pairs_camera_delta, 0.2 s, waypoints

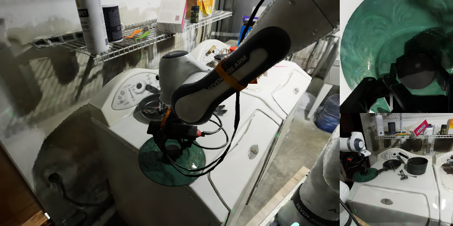R 10 133 684, -1 82 57, -99 -10 13, 54. Camera 541, 1 -81 -58

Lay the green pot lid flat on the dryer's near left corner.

position x=+9 y=-9 z=+8 rotation rx=+1.1 ry=-1.3 rz=-0.9 grip=-40
